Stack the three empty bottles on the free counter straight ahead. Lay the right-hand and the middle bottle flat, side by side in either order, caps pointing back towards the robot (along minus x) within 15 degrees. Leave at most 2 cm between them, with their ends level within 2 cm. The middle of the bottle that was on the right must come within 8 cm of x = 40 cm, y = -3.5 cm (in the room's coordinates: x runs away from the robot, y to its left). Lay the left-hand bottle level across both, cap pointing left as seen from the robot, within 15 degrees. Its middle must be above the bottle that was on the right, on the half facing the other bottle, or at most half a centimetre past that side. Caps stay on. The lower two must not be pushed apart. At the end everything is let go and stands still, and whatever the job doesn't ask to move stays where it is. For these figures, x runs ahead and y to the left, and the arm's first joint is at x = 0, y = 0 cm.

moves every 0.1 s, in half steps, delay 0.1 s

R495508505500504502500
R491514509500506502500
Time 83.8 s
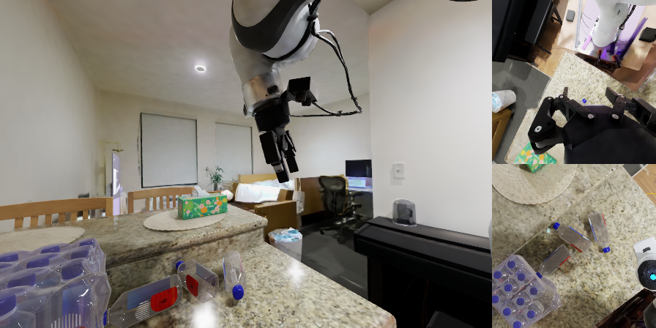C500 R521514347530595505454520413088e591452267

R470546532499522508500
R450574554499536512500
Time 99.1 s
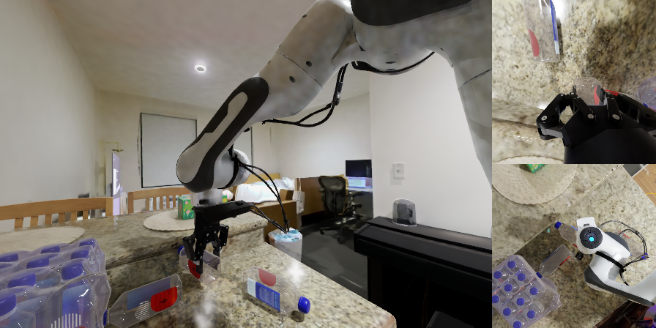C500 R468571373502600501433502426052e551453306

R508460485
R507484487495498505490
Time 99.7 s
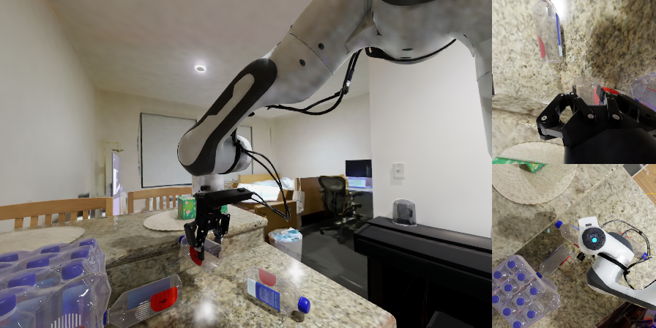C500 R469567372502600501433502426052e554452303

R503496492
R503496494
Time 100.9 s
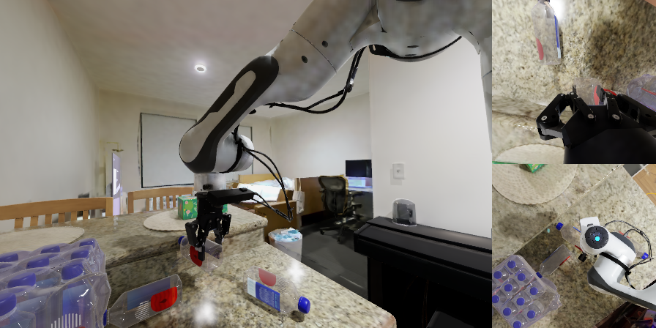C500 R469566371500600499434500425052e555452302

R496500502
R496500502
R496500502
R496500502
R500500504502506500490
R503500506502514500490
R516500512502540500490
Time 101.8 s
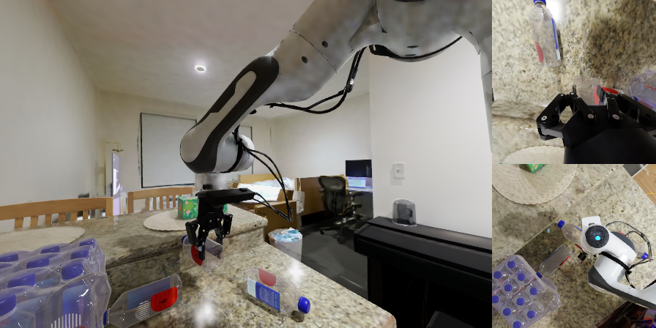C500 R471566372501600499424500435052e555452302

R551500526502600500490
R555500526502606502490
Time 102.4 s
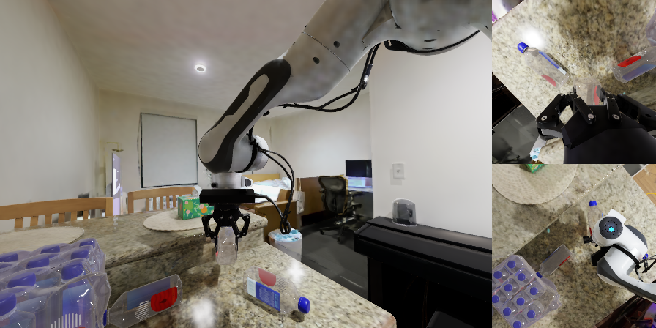C500 R482566378501600499400501509052e559450301

R553502522502612500490
R553502524504612500490
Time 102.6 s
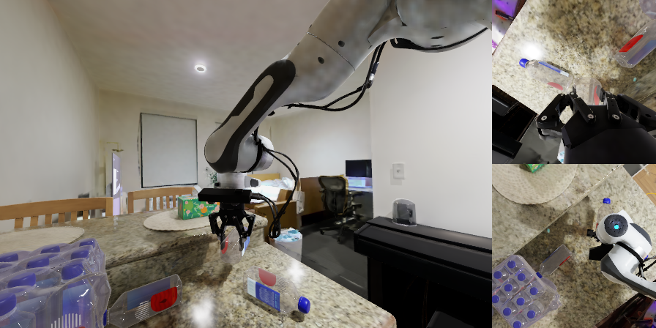C500 R486566380500600498407501537052e560450300

R555502524504610500490
R555502526504610500490
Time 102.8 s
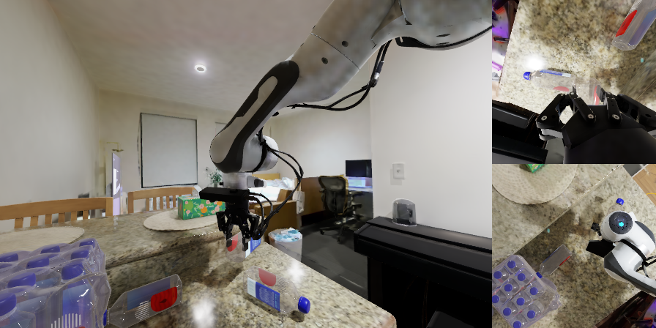C500 R489566381500600498421501561052e561450299

R557502525504610498490
R558500527504610498490
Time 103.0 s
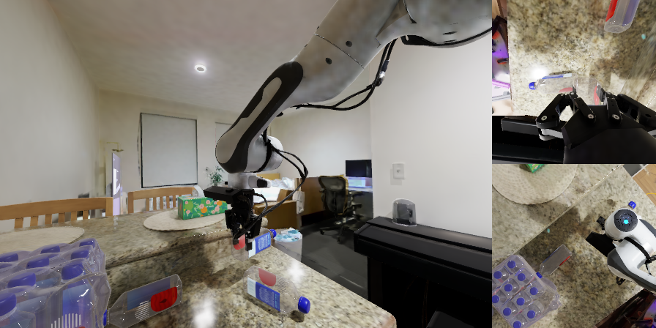C500 R493566383499600498441501581052e562450299

R558502527504610498490
R560502529503610496490
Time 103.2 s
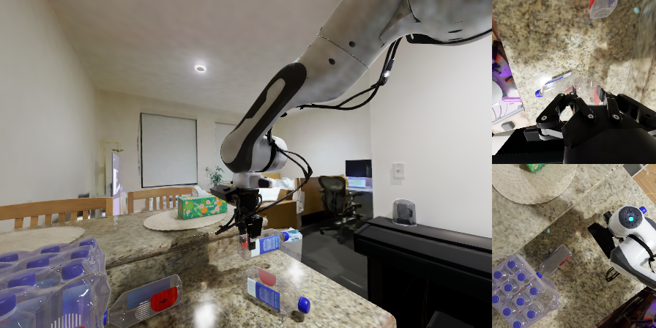C500 R497566385499600498466502594052e563449299

R560502529503610496490
R560502529503610496490
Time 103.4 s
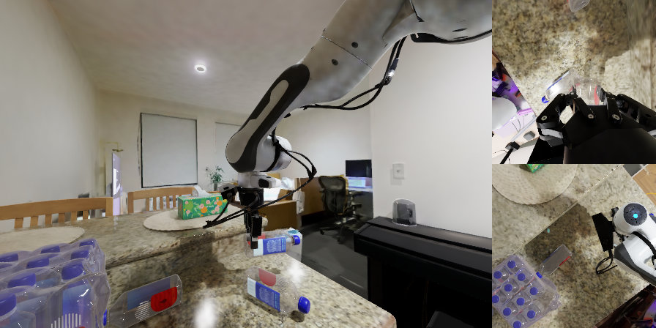C500 R501566387498600498494502600052e564449298

R560502529503610496490
R557502525503602494490
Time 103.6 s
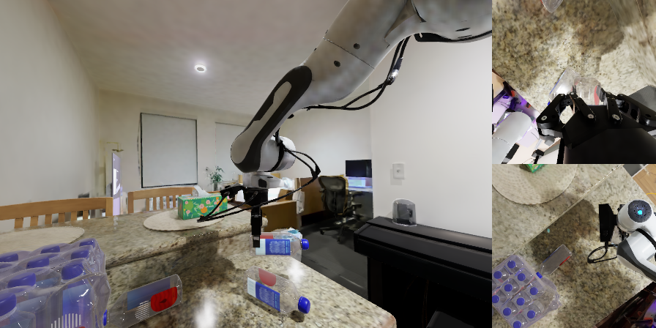C500 R504566389498600498522503597052e565449298

R555502524503596494490
R542518517503574494490
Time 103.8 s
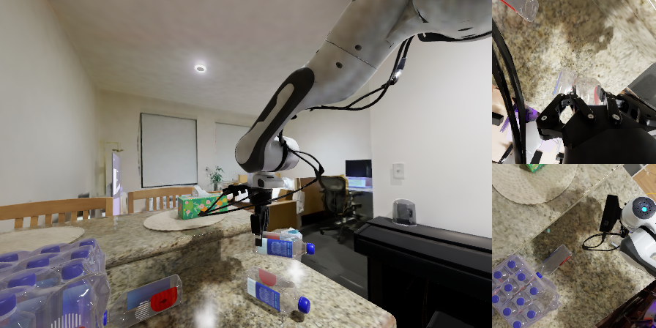C500 R508566391498600498546502589052e565449299

R534536512503554496490
R523564507503530496490
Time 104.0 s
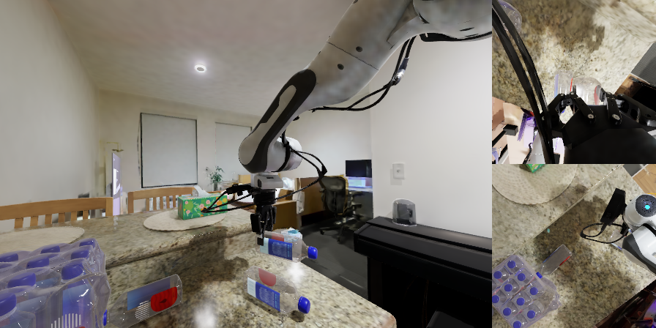C500 R511567391498600498560502580052e565449299

R513590508503516496490
R509602509503508496490
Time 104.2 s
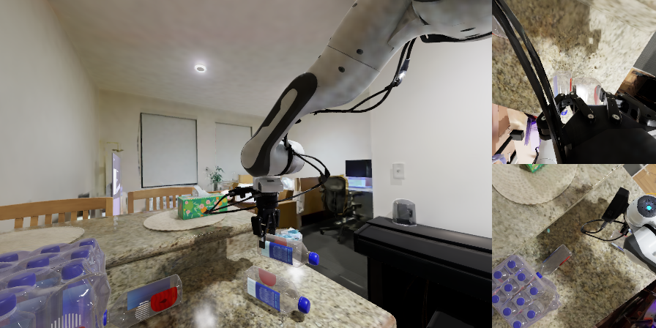C500 R512572391498600499564502577052e565449300

R505606511502504496490
R504590514502504496490
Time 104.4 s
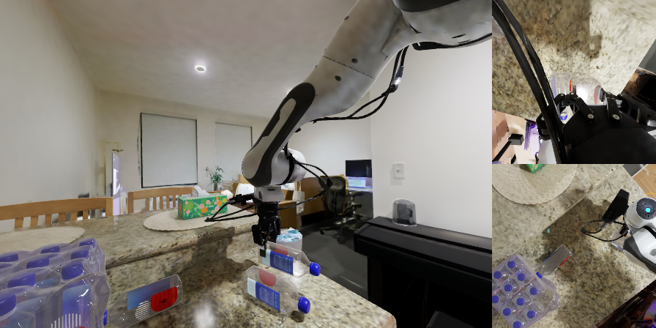C500 R512579391498600499564502576052e563450303

R504574514503502496490
R502550514503502496490
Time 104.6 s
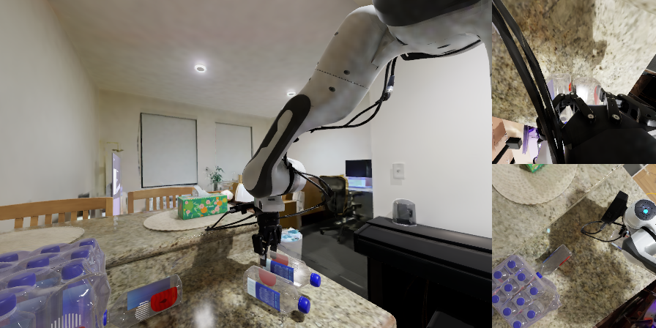C500 R512585391498600498565503576052e561451307

R504532514
R503518512
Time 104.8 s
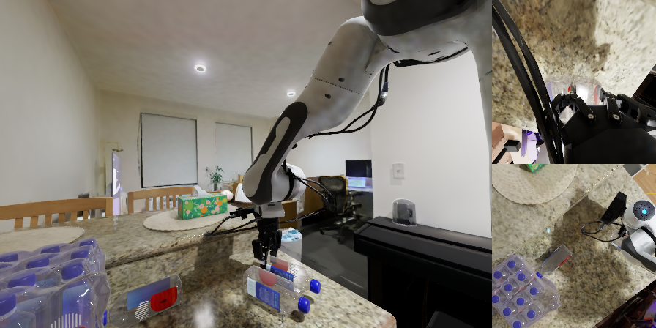C500 R512588391498600498565503576052e560452308

R503510512
R503508512
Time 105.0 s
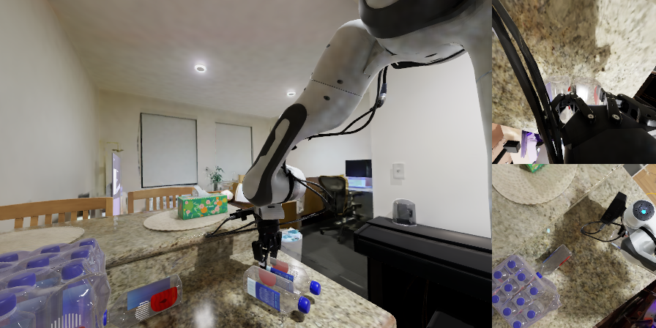C500 R512588391498600498565503576052e560452309

R503508512
R503508512
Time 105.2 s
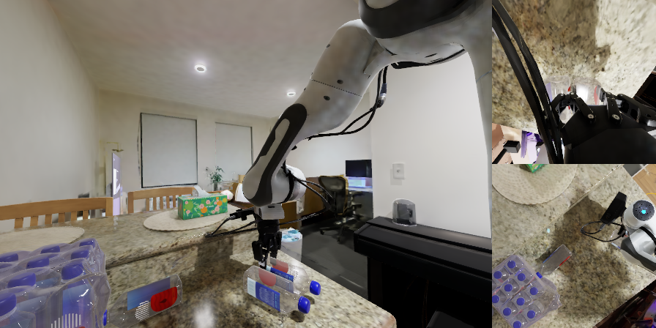C500 R512588391499600499565502576052e560452309

R501508510
R499508506
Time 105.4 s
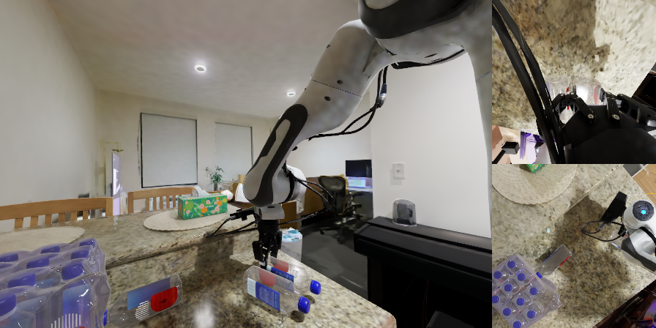C500 R513588392499600500565501576052e560452309

R496506502
R496502502
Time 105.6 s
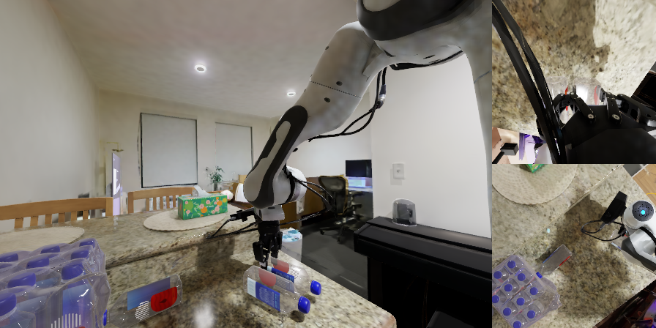C500 R513588392500600500565500576052e560452309

R496502500
hold
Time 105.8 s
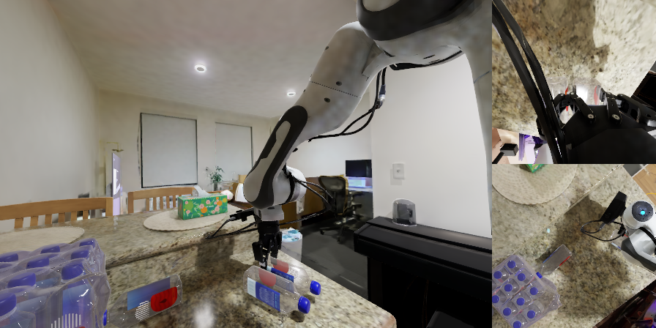C500 R513588392500600500565500576052e559452309

hold
hold
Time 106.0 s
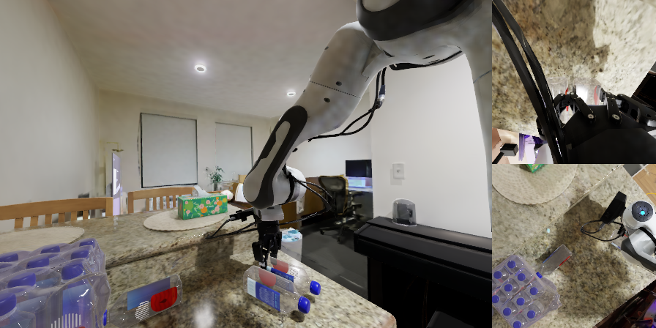C500 R512588392500600500565500576052e559452310

hold
R500500500498500500514
R502496500498500500514
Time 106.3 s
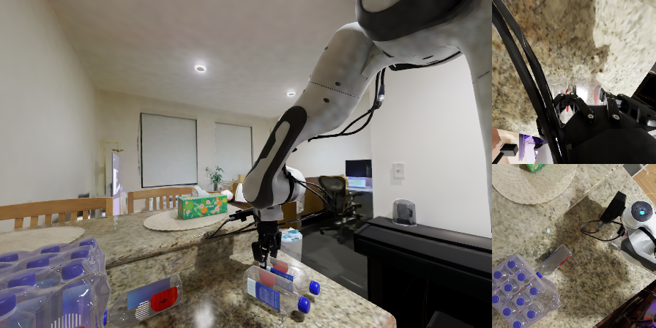C500 R512588392500600500565500576052e559452310

R502478500498500500514
R502458500500500500507
